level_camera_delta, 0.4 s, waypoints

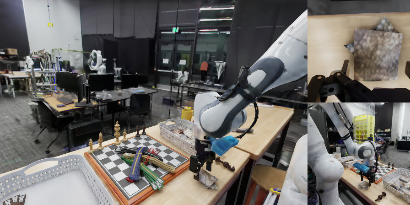R 229 426 519, 8 99 -11, -77 0 -64, 84. Camera 443, 1 24 97, 100 -6 0

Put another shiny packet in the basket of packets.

R501504502499500499456
